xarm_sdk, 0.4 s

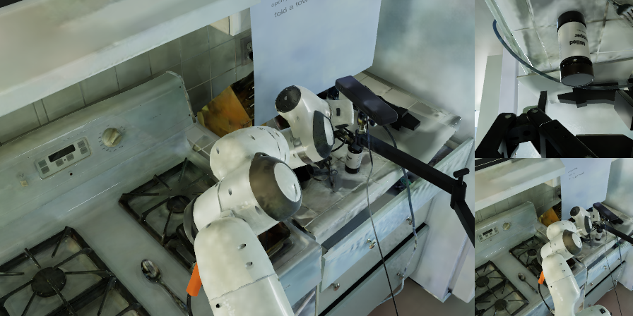R 468 -711 147, -4 -71 -70, 100 -8 3, 72. Camera -201 274 1095, 57 -49 -66, -66 -75 -1
arm.set_servo_cartesian([467.9, -710.8, 146.9, 177.3, 45.4, 83.2])
arm.set_gripper_position(686)

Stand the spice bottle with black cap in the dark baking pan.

arm.set_servo_cartesian([471.5, -705.6, 129.7, 180.7, 43.6, 86.3])
arm.set_gripper_position(684)
